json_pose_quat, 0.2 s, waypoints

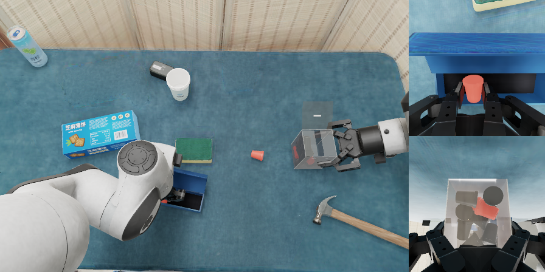R 545 -338 62, -5 86 -50, -100 -6 0, 76. L 400 92 37, -1 -1 -100, -18 -98 1, 26. Camera 245 -27 865, 38 2 -93, 4 -100 0
{"right": {"position": [0.545, -0.338, 0.062], "rotation": [0.342, -0.629, 0.595, 0.365], "gripper": 0.076}, "left": {"position": [0.400, 0.092, 0.037], "rotation": [0.006, 0.996, -0.092, -0.005], "gripper": 0.026}}

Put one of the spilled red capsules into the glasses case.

{"right": {"rotation": [0.343, -0.630, 0.594, 0.365], "gripper": 0.035}, "left": {"position": [0.409, 0.091, 0.031], "rotation": [0.001, 0.995, -0.097, -0.002], "gripper": 0.040}}
